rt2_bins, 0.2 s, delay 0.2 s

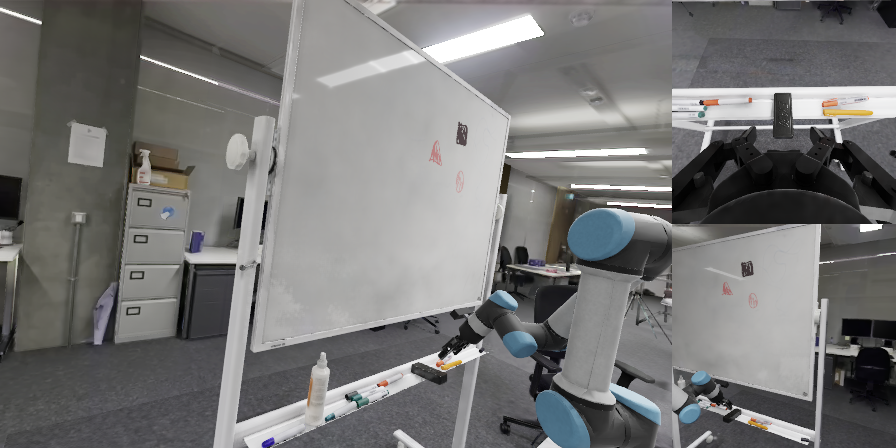R 467 -9 108, 53 3 -85, 3 -100 -1, 85. Camera -119 1051 568, 78 -63 -6, -61 -78 15

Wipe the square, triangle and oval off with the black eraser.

0 128 128 128 128 128 128 0
